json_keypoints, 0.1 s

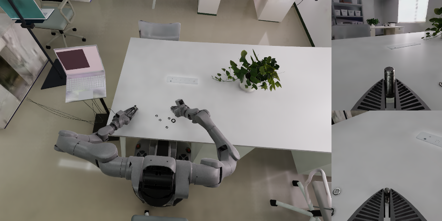R 599 -48 56, 56 43 -71, 61 -79 0, 8. L 558 250 60, 83 -48 -28, -50 -87 1, 18. Camera -170 -23 1293, 51 2 -86, 8 -100 3
{"right": {"points": [531.2, -99.7, 141.1, 589.8, -36.6, 56.3, 607.2, -59.2, 56.4]}, "left": {"points": [457.7, 307.1, 93.2, 548.3, 233.3, 60.1, 567.1, 266.2, 59.9]}}

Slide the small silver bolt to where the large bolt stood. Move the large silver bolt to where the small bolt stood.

{"right": {"points": [535.6, -65.5, 145.3, 593.6, -2.7, 60.5, 606.7, -17.9, 60.5]}, "left": {"points": [458.3, 315.7, 97.8, 554.3, 250.4, 65.9, 564.1, 267.8, 65.9]}}
